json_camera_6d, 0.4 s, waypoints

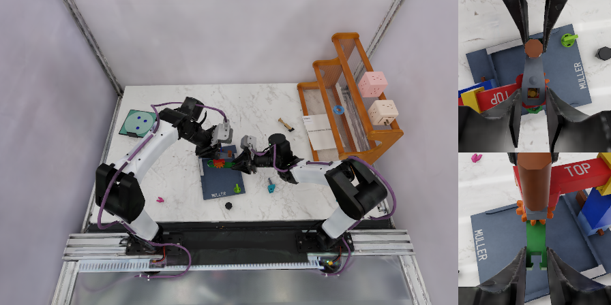R 19 45 949, -96 2 28, 13 -86 50, 20. L -41 3 892, 72 40 57, -10 87 -48, 23. Camera 953, -1 -50 -87
{"right": {"position": [0.019, 0.045, 0.949], "rotation": [-0.250, -0.513, -0.821, 0.132, -0.859, 0.496], "gripper": 0.020}, "left": {"position": [-0.041, 0.003, 0.892], "rotation": [0.688, -0.285, -0.667, -0.102, 0.872, -0.478], "gripper": 0.023}}

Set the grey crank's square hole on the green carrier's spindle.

{"right": {"position": [0.019, 0.042, 0.948], "rotation": [-0.239, -0.501, -0.832, 0.133, -0.866, 0.483], "gripper": 0.000}, "left": {"position": [-0.045, 0.008, 0.887], "rotation": [0.696, -0.311, -0.647, -0.111, 0.844, -0.525], "gripper": 0.000}}
